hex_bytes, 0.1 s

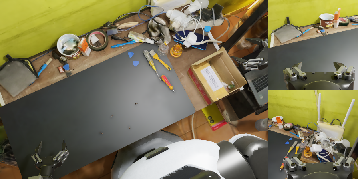R 379 840 338, -60 58 55, 67 -1 74, 89. L -322 998 11, -11 61 78, 99 0 14, 88. Camera 1123, 0 98 22, 100 0 0

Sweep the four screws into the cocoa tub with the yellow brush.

7FF7FE7FB8077F980713982680783C7D7804832134
